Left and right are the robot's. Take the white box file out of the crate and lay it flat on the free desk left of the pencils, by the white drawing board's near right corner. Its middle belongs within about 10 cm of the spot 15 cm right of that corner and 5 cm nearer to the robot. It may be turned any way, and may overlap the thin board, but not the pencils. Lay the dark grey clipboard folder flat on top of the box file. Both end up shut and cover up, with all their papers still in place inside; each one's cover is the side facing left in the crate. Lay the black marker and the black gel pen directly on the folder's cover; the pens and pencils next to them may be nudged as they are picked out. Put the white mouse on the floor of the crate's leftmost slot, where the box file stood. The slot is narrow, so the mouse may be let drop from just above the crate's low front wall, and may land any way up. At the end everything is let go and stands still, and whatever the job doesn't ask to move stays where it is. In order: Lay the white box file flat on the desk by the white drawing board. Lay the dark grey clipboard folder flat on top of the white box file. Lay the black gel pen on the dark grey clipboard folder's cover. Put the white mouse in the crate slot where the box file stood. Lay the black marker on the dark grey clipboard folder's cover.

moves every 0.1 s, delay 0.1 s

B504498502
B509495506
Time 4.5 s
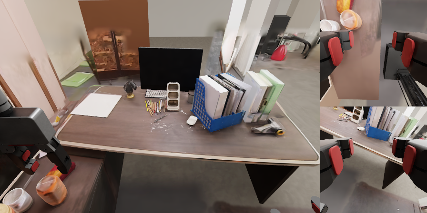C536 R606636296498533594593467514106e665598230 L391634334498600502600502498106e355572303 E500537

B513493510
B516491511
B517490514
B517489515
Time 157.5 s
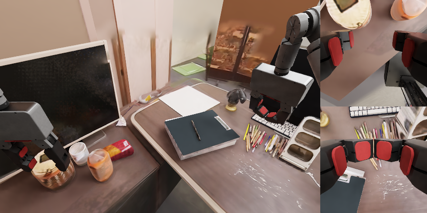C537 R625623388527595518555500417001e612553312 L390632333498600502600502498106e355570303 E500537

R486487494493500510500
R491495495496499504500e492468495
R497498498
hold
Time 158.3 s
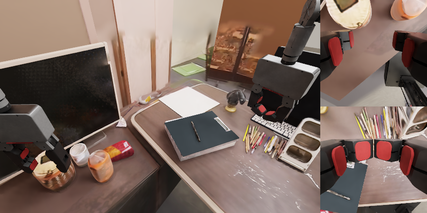C537 R620620386514598510555501416001e605533310 L390634333498600502600502498106e355572302 E500537

Re506501499
Re506501499
R500502501e500502500 Le500501500
R500505500e500505500 Le501501501
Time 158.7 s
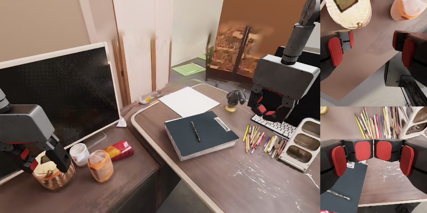C537 R620621386514598510555500416001e605534310 L390634333498600502600502498106e355572302 E500537

R500506500e500507500 Le501502502
R500507500e500508499 Le501502502
R500507499e500508498 Le501502503
R500507499e500507497 Le501502503
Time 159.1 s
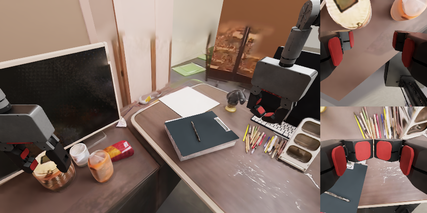C537 R620623386515598509555500416001e605536311 L390634333498600502600502498106e356573302 E500537

R500507500e499506496 Le501502504
R500507500e496504495 Le500502504
R500507500e493504495 Le500502504
R500507500e489504495 Le500503505
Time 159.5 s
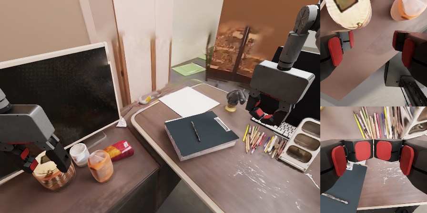C537 R620626386515598509555500417001e607540311 L390634333498600502600502498106e356574303 E500537

R499506500e485504496 Le501503505
R499503500e482501495 Le499502505
R500504501e483506497 Le500504504
R500504501e485507498 Le500501504
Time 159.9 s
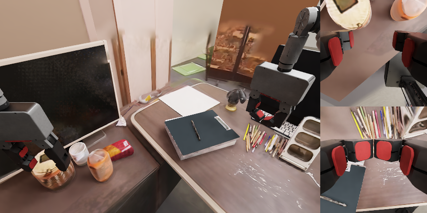C537 R620627386514599509555500416001e608539311 L390632333498600502600502497106e357572303 E500537

R500504500e484504497 L500498500e499500504
R500503499e483502496 L499498500e499500504
R500503500e483502496 Le499501504
R500502500e481500496 Le499501504
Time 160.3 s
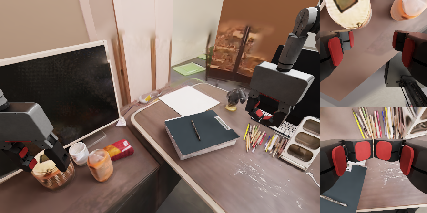C537 R620627386515598509555500417001e609541311 L390632333498600502600502497106e357572303 E500537

Re480499496 Le499501504
Re480499496 Le498501504
Re480500496 Le498501503
Re480500496 Le498501504
